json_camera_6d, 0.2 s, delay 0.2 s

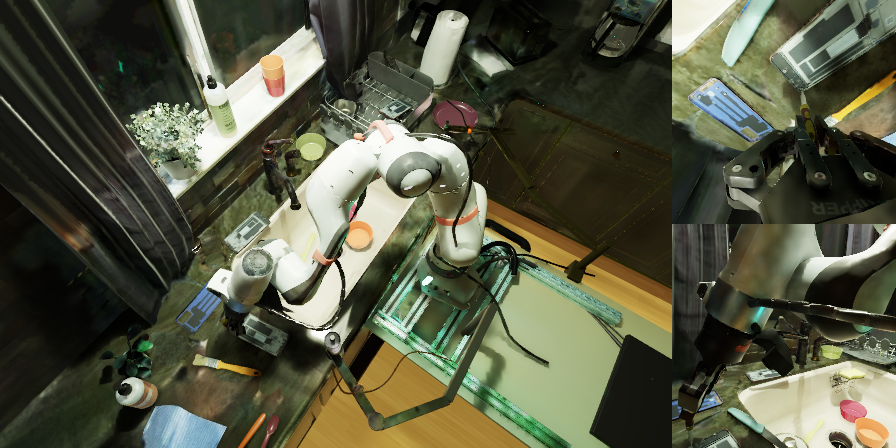R -307 287 1102, -39 58 71, 38 81 -46, 19. Camera 1182, 0 -52 -85
{"arm": {"position": [-0.307, 0.287, 1.102], "rotation": [0.842, -0.092, 0.531, 0.376, 0.807, -0.456], "gripper": 0.019}}

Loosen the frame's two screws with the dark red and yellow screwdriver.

{"arm": {"position": [-0.310, 0.292, 1.109], "rotation": [0.674, -0.331, 0.661, 0.681, 0.625, -0.382], "gripper": 0.000}}
